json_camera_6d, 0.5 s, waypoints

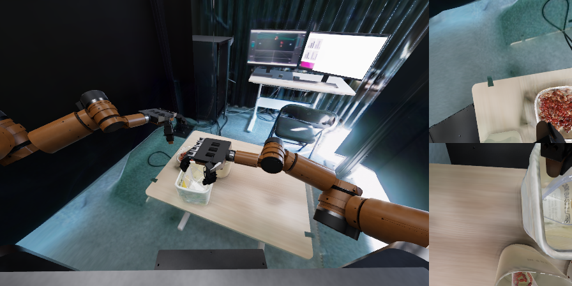R -64 144 654, -8 85 53, 53 48 -69, 90, tips -93 -63 157, -138 -164 148, -114 -185 145, -37 -90 43, -18 -109 35. L -244 -40 822, 9 90 43, -21 -41 89, 151, tips -93 47 167, -182 207 116, -158 230 113, -37 90 42, -18 109 36. Base. Camera 697, 2 -76 -65
{"right": {"position": [-0.064, 0.144, 0.654], "rotation": [0.842, -0.222, 0.492, 0.533, 0.485, -0.693], "gripper": 0.090, "thumb": [-0.093, -0.063, 0.157], "index": [-0.138, -0.164, 0.148], "middle": [-0.114, -0.185, 0.145], "ring": [-0.037, -0.090, 0.043], "little": [-0.018, -0.109, 0.035]}, "left": {"position": [-0.244, -0.040, 0.822], "rotation": [-0.974, 0.172, -0.148, -0.207, -0.409, 0.889], "gripper": 0.151, "thumb": [-0.093, 0.047, 0.167], "index": [-0.182, 0.207, 0.116], "middle": [-0.158, 0.230, 0.113], "ring": [-0.037, 0.090, 0.042], "little": [-0.018, 0.109, 0.036]}, "base": [0.000, 0.000, 0.000]}

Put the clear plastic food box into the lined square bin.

{"right": {"position": [-0.062, 0.145, 0.652], "rotation": [0.842, -0.221, 0.492, 0.533, 0.485, -0.694], "gripper": 0.107, "thumb": [-0.093, -0.061, 0.159], "index": [-0.146, -0.174, 0.147], "middle": [-0.122, -0.195, 0.145], "ring": [-0.037, -0.090, 0.043], "little": [-0.019, -0.109, 0.035]}, "left": {"position": [-0.244, -0.041, 0.822], "rotation": [-0.974, 0.176, -0.140, -0.202, -0.414, 0.888], "gripper": 0.151, "thumb": [-0.093, 0.047, 0.167], "index": [-0.183, 0.207, 0.115], "middle": [-0.158, 0.231, 0.112], "ring": [-0.037, 0.091, 0.042], "little": [-0.018, 0.109, 0.036]}, "base": [0.000, 0.000, 0.001]}
